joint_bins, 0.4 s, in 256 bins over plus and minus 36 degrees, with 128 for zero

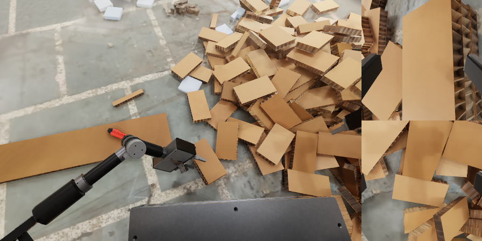R joints 119 -73 -84 -106 15 136 -3, 388 -431 314, 1 -3 -100, 0 -100 3, 82. L joints -97 -73 142 -94 -63 57 134, 335 54 132, -16 -78 -61, -29 63 -72, 62. Camera 230 137 822, 40 -4 -92, -5 -100 2

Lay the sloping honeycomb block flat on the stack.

128 128 128 128 128 128 128 255 128 128 127 128 131 127 124 188
